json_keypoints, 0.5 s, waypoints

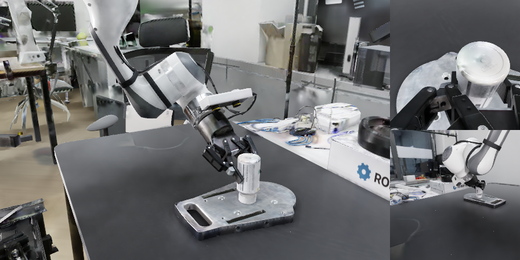R 599 33 84, 12 -82 -56, -99 -14 0, 49. Camera 140 -528 438, 47 82 -33, 87 -50 0
{"arm": {"points": [584.5, 131.2, 151.8, 633.1, 37.9, 84.3, 564.3, 28.1, 84.1]}}

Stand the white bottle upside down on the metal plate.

{"arm": {"points": [584.3, 131.4, 152.2, 651.9, 40.8, 85.0, 545.4, 25.6, 84.5]}}
